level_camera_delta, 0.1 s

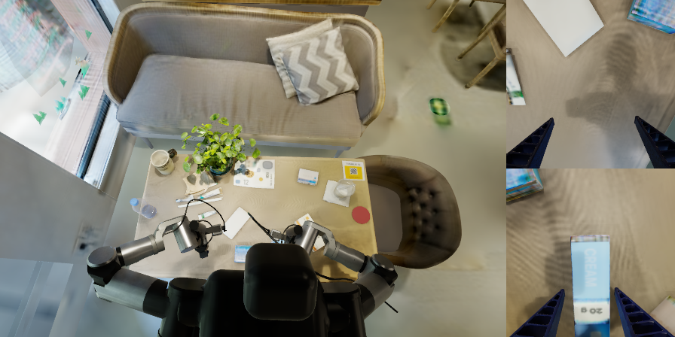R 156 1314 165, -25 97 7, 28 1 96, 58. L -214 1263 166, 16 99 5, 30 0 -95, 95. Camera 1355, 0 92 38, 100 0 0

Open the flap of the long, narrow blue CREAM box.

R499500501500500500501
